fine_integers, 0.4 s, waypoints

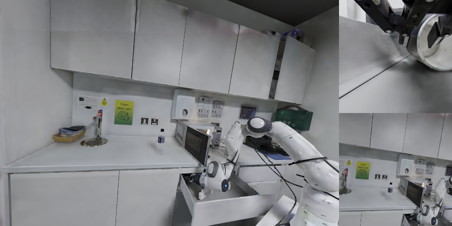R 602 278 -153, 88 3 -47, 4 -100 1, 34. Camera -28 909 466, 86 -50 -10, -49 -86 11
60185,27786,-15299,-26785,-659,-16176,3411

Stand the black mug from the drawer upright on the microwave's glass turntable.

59971,28184,-16008,-26914,-729,-15761,3379
